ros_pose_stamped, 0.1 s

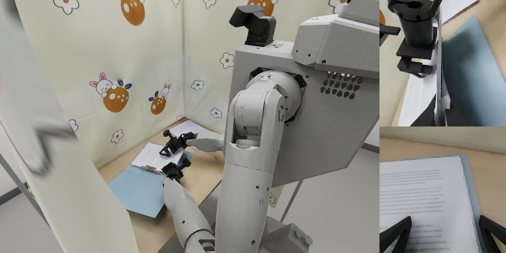R 564 10 23, 78 25 -58, 26 -96 -7, 88. L 413 102 49, 62 -71 -33, -62 -19 -76, 6. Camera -117 661 830, 49 -66 -56, -80 -60 0
right_pose: {position: {x: 0.5635, y: 0.0099, z: 0.0235}, orientation: {x: -0.882, y: -0.101, z: -0.452, w: 0.090}}
right_gripper: {position: 0.0883}
left_pose: {position: {x: 0.4133, y: 0.1020, z: 0.0492}, orientation: {x: -0.510, y: 0.637, z: -0.578, w: 0.023}}
left_gripper: {position: 0.0058}

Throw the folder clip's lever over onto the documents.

right_pose: {position: {x: 0.5627, y: 0.0097, z: 0.0153}, orientation: {x: -0.883, y: -0.101, z: -0.450, w: 0.085}}
right_gripper: {position: 0.0896}
left_pose: {position: {x: 0.4136, y: 0.1010, z: 0.0500}, orientation: {x: -0.510, y: 0.635, z: -0.579, w: 0.023}}
left_gripper: {position: 0.0000}
